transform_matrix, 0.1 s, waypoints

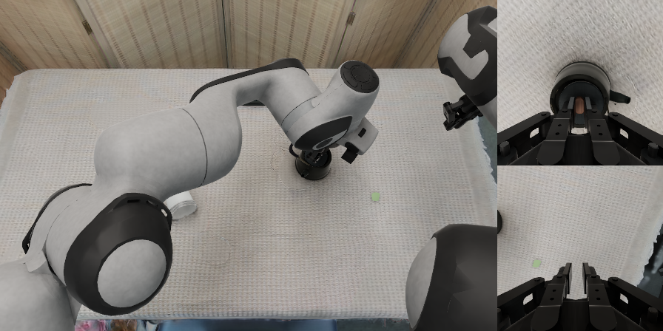R 535 -501 230, 0 0 -100, 15 -99 0, 14. L 553 -235 78, 5 1 -100, -75 66 -3, 11. Camera 197 -29 856, 39 -3 -92, -7 -100 0
right matrix: 0.988 0.155 -0.002 0.535 0.155 -0.988 -0.004 -0.501 -0.003 0.004 -1.000 0.230; gripper: 0.014
left matrix: -0.658 -0.752 0.047 0.553 -0.752 0.659 0.011 -0.235 -0.040 -0.028 -0.999 0.078; gripper: 0.011

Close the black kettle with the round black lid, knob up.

right matrix: 0.988 0.154 -0.003 0.535 0.154 -0.988 -0.001 -0.502 -0.003 0.000 -1.000 0.230
left matrix: -0.656 -0.755 0.007 0.554 -0.755 0.656 -0.007 -0.241 0.001 -0.010 -1.000 0.071; gripper: 0.000
